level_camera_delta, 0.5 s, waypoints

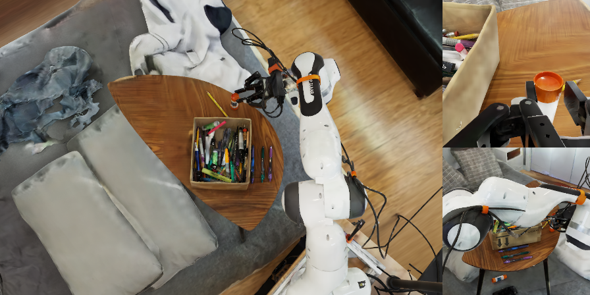R 69 1405 564, -91 39 -13, -14 1 99, 26. Camera 1503, 0 97 26, 100 0 0

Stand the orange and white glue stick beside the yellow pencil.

R499499501500500499474
